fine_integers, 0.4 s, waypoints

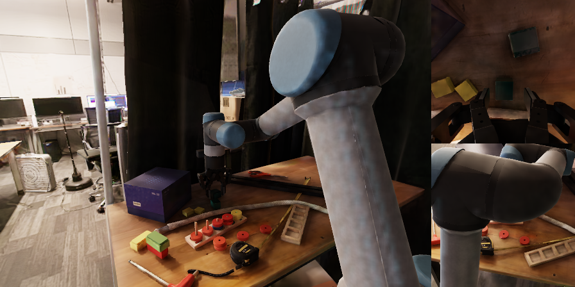R 621 -1 58, 1 0 -100, -22 -98 0, 48. Camera -8 447 444, 79 -57 -24, -59 -81 -3
62101,-55,5845,-31194,3448,-121,4807

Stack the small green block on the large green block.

61969,369,2641,-31304,2890,-12,4805
